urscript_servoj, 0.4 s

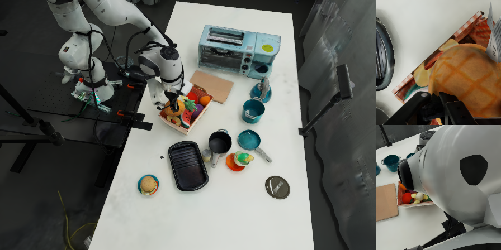R joints -12 -1 -6 -140 1 140 -43, 454 -151 160, 0 0 -100, -41 91 0, 39. Camera 623 -842 1112, -8 54 -84, 99 15 1
servoj([-0.2122, -0.0185, -0.1099, -2.4506, 0.0123, 2.4489, -0.7516])
rq_move(143)

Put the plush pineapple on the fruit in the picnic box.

servoj([-0.2102, 0.0209, -0.1095, -2.4509, 0.0217, 2.4875, -0.7569])
rq_move(254)
